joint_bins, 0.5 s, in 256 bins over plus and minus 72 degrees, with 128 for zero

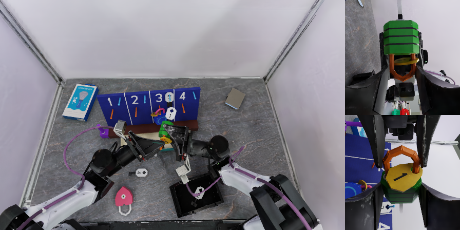R joints 27 95 36 65 -52 -91, 329 -12 230, 19 98 8, -11 -6 99, 58. L joints -33 82 29 54 21 -82, 285 10 227, 59 -80 3, -12 -5 99, 46. Camera 56 -23 877, 47 -2 -88, -2 -100 1

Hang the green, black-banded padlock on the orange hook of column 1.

128 128 128 128 129 128 49 128 128 128 129 129 128 0
